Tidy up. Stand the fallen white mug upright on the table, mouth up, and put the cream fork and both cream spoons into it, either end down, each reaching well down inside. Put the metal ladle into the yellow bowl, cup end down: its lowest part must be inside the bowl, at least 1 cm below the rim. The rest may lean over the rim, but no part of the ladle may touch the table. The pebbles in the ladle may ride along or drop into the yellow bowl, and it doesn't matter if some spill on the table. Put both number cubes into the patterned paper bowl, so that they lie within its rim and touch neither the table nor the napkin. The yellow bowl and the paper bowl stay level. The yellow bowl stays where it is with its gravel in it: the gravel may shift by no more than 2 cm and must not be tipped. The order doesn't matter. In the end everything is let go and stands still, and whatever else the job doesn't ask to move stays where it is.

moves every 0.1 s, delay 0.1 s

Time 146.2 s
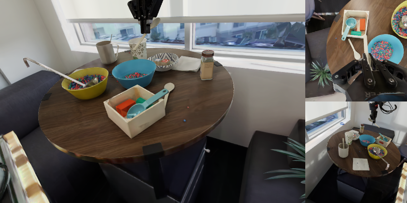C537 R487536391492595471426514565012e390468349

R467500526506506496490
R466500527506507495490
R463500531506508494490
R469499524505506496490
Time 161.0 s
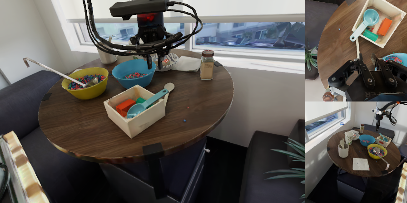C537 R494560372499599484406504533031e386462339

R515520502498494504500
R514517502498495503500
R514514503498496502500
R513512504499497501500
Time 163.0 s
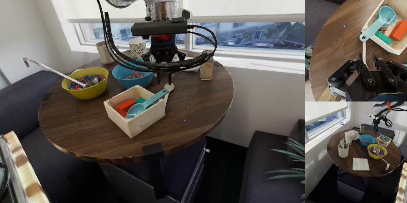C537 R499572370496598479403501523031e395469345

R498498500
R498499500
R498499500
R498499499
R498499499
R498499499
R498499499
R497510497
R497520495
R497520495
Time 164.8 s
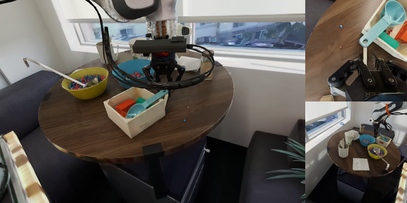C537 R498583368495598480403500523031e397470346

R500512499
R500511499
R500511499
R499511499
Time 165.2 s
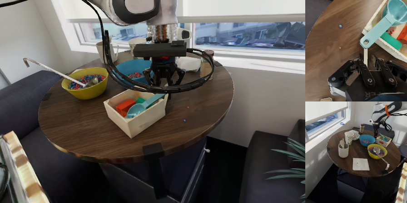C537 R498585367495598480403500523031e397471346

R499510499
R499510499
R500508499
R500507500
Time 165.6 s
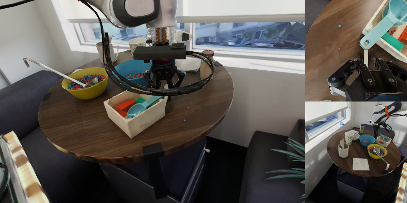C537 R498586367495598480403500523031e397471346

R500506500
R500505500
R500505500500500500469
R500505500500500500469
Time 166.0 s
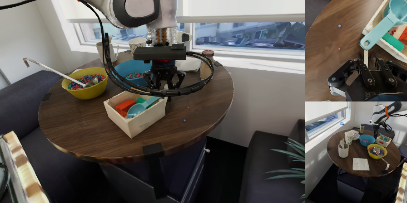C537 R498587367495598480403500523029e398471347

R500505500500500500473
R500504500500500500483
R500503500500500500491
R500503500500500500491
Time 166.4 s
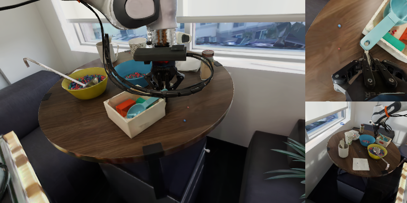C537 R498587367496598480403500523010e398471347

R500503500500500500491
R500503500
R500503500
R500503500
R500503500
R500503500
R500503500
R500503500
R499503500
R499503500
R499503500
R499503500
R499503500
R499503500
R499503500
R499503500
R499503500
R499503500
R500495505
R502488510
R504476520
R506464528
R507444527
R505429523
R500418517496498499491
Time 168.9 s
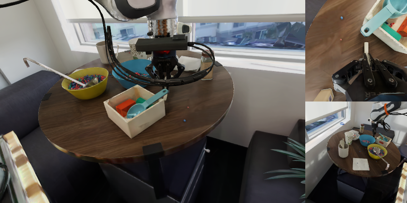C537 R500581374497598481402501521010e397471347

R493411513494493497491
R491431506493494497491
R486433504491489496491
R484434503489485494491
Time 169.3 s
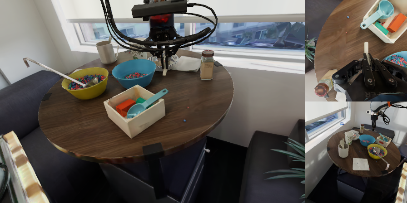C537 R501561380501598480401504515009e393468345

R480433505487480492491
R476430509487478491491
R468437514487477491491
R462446515487477492491
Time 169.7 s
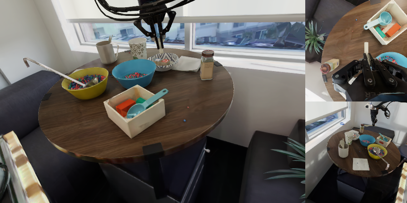C537 R498546385514595472401513494009e386463343

R458460516488479492491
R456470516488480492491
R463478511490484493491
R465483512491485493491
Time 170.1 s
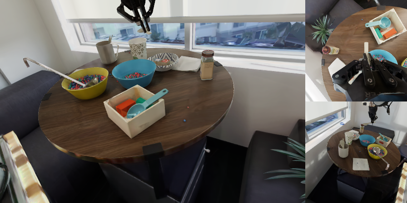C537 R488536395528590468406518470009e378459340

R466486514492486492491
R468487515493487492491
R467488518493486491491
R466487520494486490491
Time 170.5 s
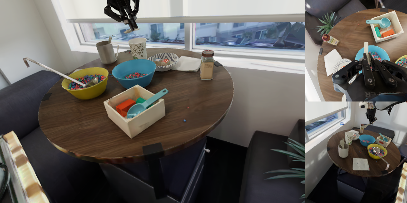C537 R478536402537586466414519453009e373457338

R469487518494486490491
R468487519494486490491
R468486520494486490491
R471486519495487490491
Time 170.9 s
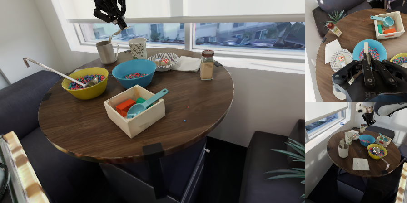C537 R467536412548582468424520438009e369456336

R470486520495486489491
R470485521495486489491
R472485519496487490491
R471485521496486490491
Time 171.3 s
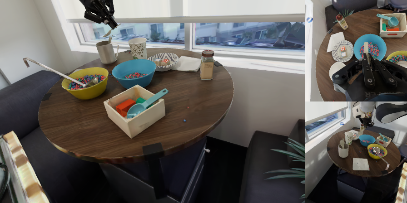C537 R457536421558576471437519424009e366455336

R472484522496486489491
R474484521496487489491
R473484522495486489491
R472484524495485489491
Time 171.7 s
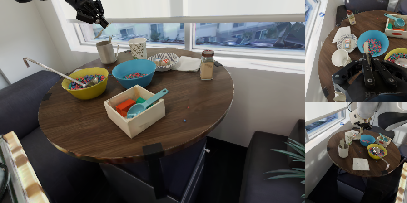C537 R447536430567571477452518414009e363455336

R474484523496486490491
R474484524495486490491
R474484526495485490491
R477484526495485490491
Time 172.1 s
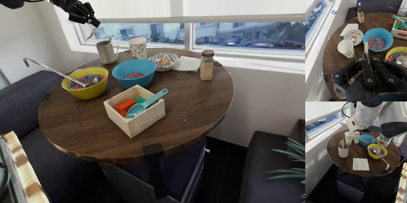C537 R437536438574565485467516407009e361455337

R476485528495485490491
R475486530494484490491
R477486529495485490491
R476486530495485490491
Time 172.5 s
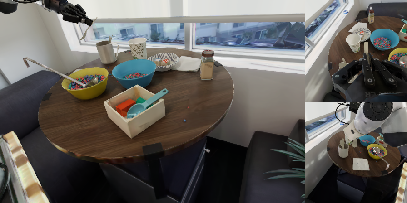C537 R427535447580560494485511402009e359455339

R477485530495485490491
R478485529495486490491
R486484522497490492491
R490484520498492492491
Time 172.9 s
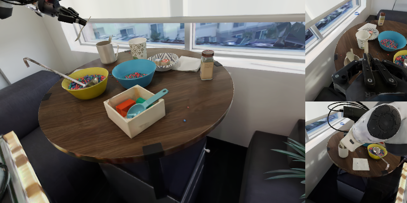C537 R418536455584555504501506400009e358456341

R493482519499493493491
R494482519499493493491
R495482518499494493491
R496482517500495494491
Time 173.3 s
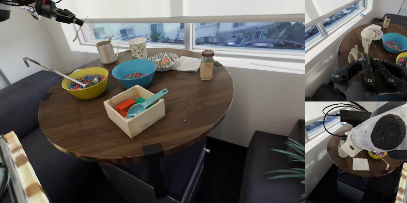C537 R414536459585553509509502400009e357456342

R497482516500496494491
R499481515501496494491
R499481514501497494491
R499481514501497495491
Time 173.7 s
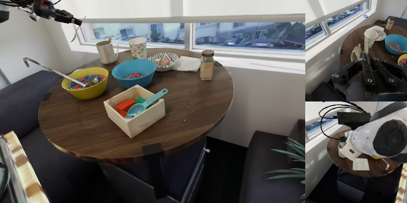C537 R411536462585551512514500401009e357457343

R500482513501497495491
R502481511502498495491
R504482509502499495491
R505482508502500496491
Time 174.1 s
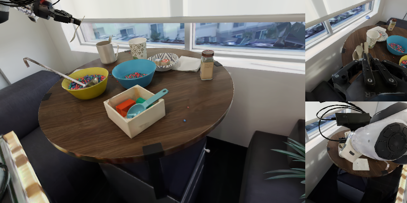C537 R409536464585551514517498402009e357457344

R505482507502500496491
R505482507503501496491
R505484506502501496491
R504489503501501497491
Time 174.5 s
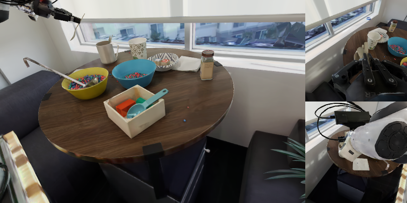C537 R410534465586549516518499402009e357457344

R504494499
R502498498
R501500498
hold
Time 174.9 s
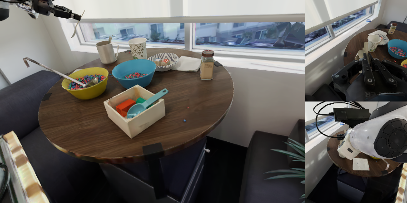C537 R411531466587547515518499402009e357457344

hold
hold
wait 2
R515501502502500493491
R530502505504500485491
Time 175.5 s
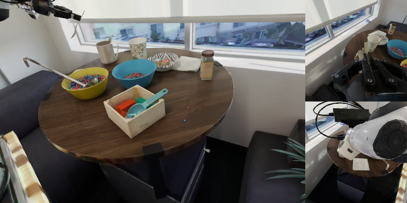C537 R411531466587546515518499402009e357457345

R529505504504501486491
R533511504504501483491
R536511504504501481491
R529508503503500485491
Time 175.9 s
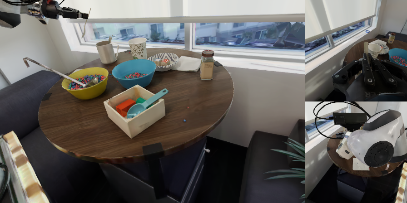C537 R421531468594530516517499401009e358459349

R530515504504500484491
R532519504504500483491
R524517503504500487491
R514530501502500493491
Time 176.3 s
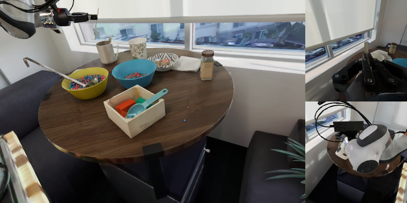C537 R430534469598511516517499401009e359463356

R504536501
R499537501
R498527501
R498524500
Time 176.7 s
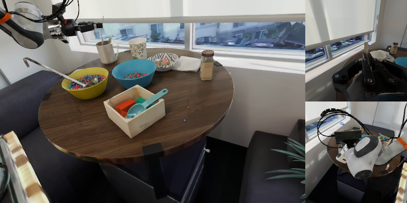C537 R432543469598507517517498401009e360466362

R499521500
R499520500
R500520499
R500517499
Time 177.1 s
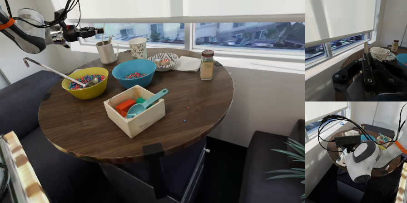C537 R432549469598507517517499401009e360469365

R500515499
R500513500
R500513500
R501513499
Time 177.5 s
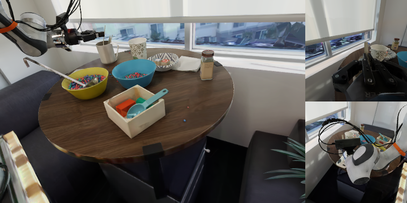C537 R432553469598507517517499401009e360470367

R501512499
R501509499
R501507499
R501505499501500501519
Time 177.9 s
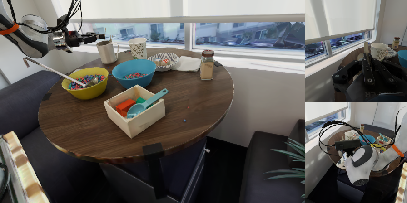C537 R432555470598507517517499401009e360471368

R501504498501500501519
R501504498501500501518
R501504498501500501509
R501504498
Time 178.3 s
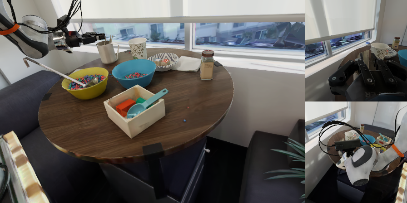C537 R432555470598507517517499401028e360471369

R501503498
R501502498
R501501498
hold
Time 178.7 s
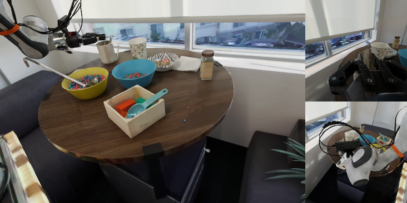C537 R432556469598507517517500401029e360472369

hold
hold
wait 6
R485491498
R472483496
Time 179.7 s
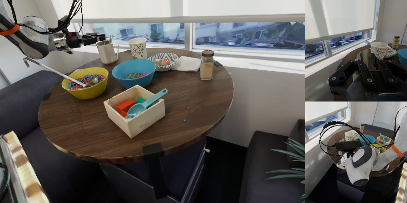C537 R432556469598507516516500401029e360471368

R459474493499500506511
R451468488497501511511
R453467485495502517519
R458470485494501522511
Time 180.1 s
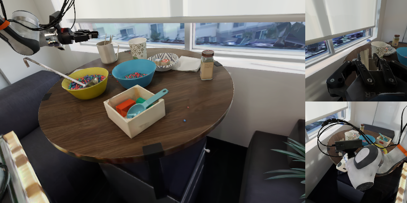C537 R422551469598513518518502402040e358468364

R464475485493500525522
R468478486493500526513
R469481486493500526524
R469483488493500526515
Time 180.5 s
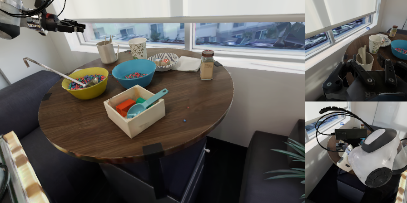C537 R411542467592536516517502401062e356460352

R468484489492499526525
R468484491493499526518
R477489496494499519509
R486493500496499512500
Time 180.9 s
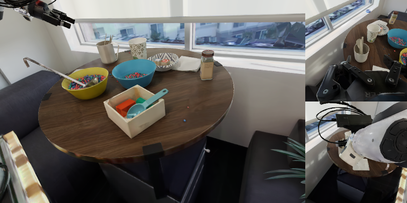C537 R402537463580558514516502401089e356456343

R492500502497499506500
R495505503497499504500
R495506503497499504500
R495506503497499504500
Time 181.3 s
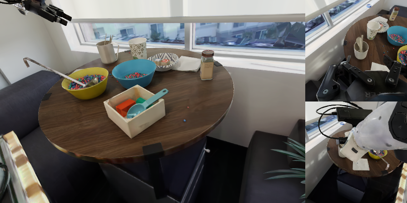C537 R400535463577562514517502401089e356456340

R497505503497500503500
R498503504
R499501504
R500500503
